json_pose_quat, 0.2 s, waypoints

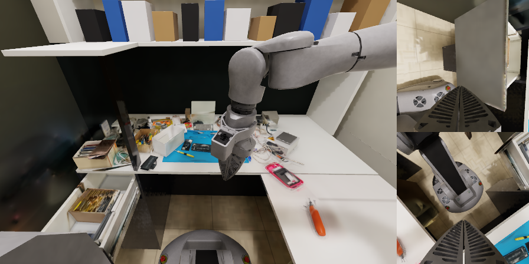R 124 -59 434, 5 5 -100, 60 80 7, 0. L -111 440 144, 71 -3 -71, 71 -3 71, 0. Base. Camera -231 26 831, 84 1 -54, 1 -100 -1
{"right": {"position": [0.124, -0.059, 0.434], "rotation": [0.013, 0.315, 0.948, 0.032], "gripper": 0.000}, "left": {"position": [-0.111, 0.440, 0.144], "rotation": [0.277, 0.666, 0.640, 0.265], "gripper": 0.000}, "base": [0.000, 0.000, 0.000]}

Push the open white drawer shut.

{"right": {"position": [0.125, -0.058, 0.434]}, "base": [0.010, 0.001, 0.000]}
